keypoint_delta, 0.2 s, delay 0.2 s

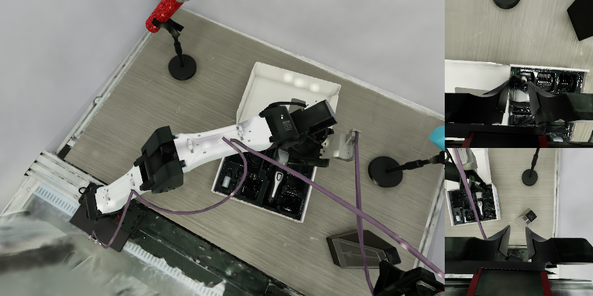R 318 487 -106, 35 65 68, 89 0 -46, 39. L 240 672 160, 65 74 -18, -27 0 -96, 45. Camera 770, -1 97 26, 100 1 0

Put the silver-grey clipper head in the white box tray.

R500500500496500502504500498 L504497491498498494502498484
